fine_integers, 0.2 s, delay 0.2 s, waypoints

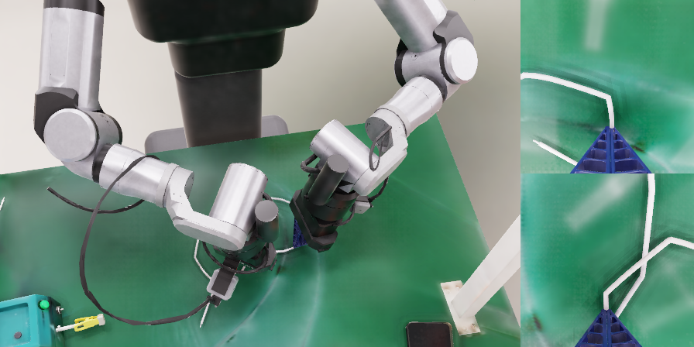R 344 -24 17, -4 3 -100, -59 -81 0, 3. L 327 81 20, 4 -22 -97, 98 21 0, 3. Camera 804 -78 1123, -50 9 -86, 17 99 0
34442,-2359,1697,-29711,9613,762,264,32698,8077,2034,18579,23022,-2194,270

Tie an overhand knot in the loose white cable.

34372,-2388,1719,-29724,9621,781,0,32766,8090,1996,18541,23057,-2202,2548
